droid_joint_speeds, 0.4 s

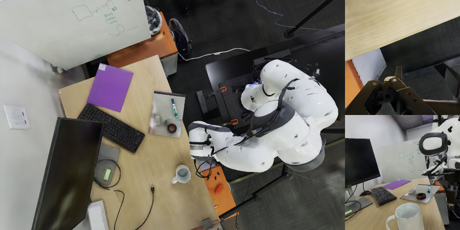R joints 39 40 -19 -126 -139 193 5, 372 171 42, 14 -2 -99, -36 -93 -4, 64. Camera 519 29 1126, -3 -8 -100, -95 31 0

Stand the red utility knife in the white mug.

[-0.05, 0.04, 0.07, 0.04, 0.00, 0.04, -0.01, 0.27]
